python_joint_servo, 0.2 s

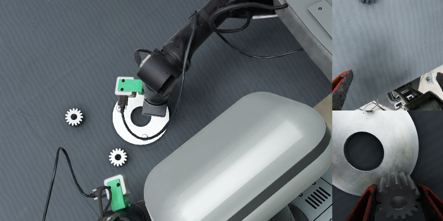R joints 17 161 -62 -29 -92 55, 335 -53 51, 5 5 -100, 68 -73 0, 42. L joints 0 134 -20 53 89 -87, 170 131 91, 11 -34 -93, -36 -89 28, 93. Camera 166 62 1037, 13 -11 -98, -64 -77 0
right.servo_j([0.293, 2.819, -1.089, -0.509, -1.609, 0.967])
right.gripper.move(0.042)
left.servo_j([-0.006, 2.335, -0.346, 0.919, 1.548, -1.524])
left.gripper.move(0.093)

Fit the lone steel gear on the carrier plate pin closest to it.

right.servo_j([0.281, 2.816, -1.092, -0.517, -1.602, 0.960])
right.gripper.move(0.024)
